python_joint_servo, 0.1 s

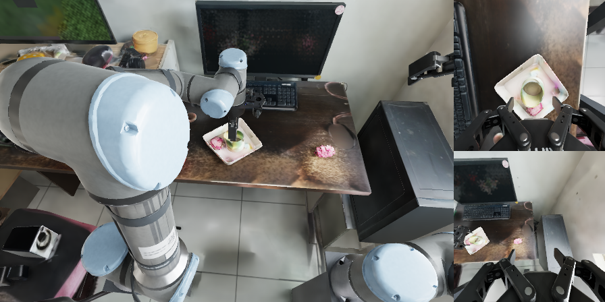R joints -73 -53 -113 -78 81 16, 366 -389 415, 46 -2 -89, -3 -100 1, 88. L joints -104 -104 -113 -53 90 76, 467 62 84, 0 0 -100, -100 1 0, 88. Camera -102 11 790, 56 8 -83, 9 -100 -4
right.servo_j([-1.272, -0.922, -1.968, -1.367, 1.420, 0.286])
right.gripper.move(0.088)
left.servo_j([-1.822, -1.814, -1.968, -0.930, 1.573, 1.326])
left.gripper.move(0.088)

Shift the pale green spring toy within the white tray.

left.servo_j([-1.822, -1.837, -1.983, -0.892, 1.573, 1.289])
